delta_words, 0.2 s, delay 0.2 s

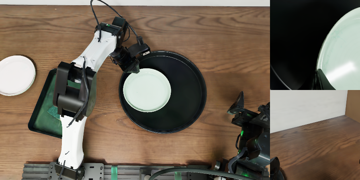R 373 675 195, 36 16 92, 93 5 -37, 96. L 0 827 367, 51 84 -18, 41 -43 -81, 3. Camera 899, -1 95 32, 100 1 0

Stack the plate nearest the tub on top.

R right 0 tipaway 0 L right 4 up 27 away 6 tipaway 3 tipright 1 close 3
